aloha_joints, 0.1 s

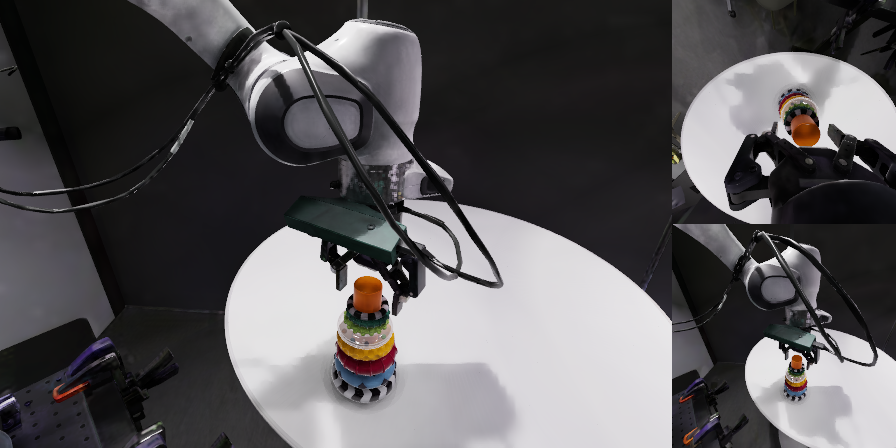R joints -23 10 -2 -127 1 138 -36, 497 -226 163, 0 0 -100, -21 98 0, 88. Camera 193 -486 503, 60 64 -48, 73 -68 0
[-0.396, 0.170, -0.033, -2.221, 0.014, 2.404, -0.629, 1.00]

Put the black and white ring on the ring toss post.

[-0.395, 0.094, -0.034, -2.188, 0.011, 2.292, -0.627, 0.99]
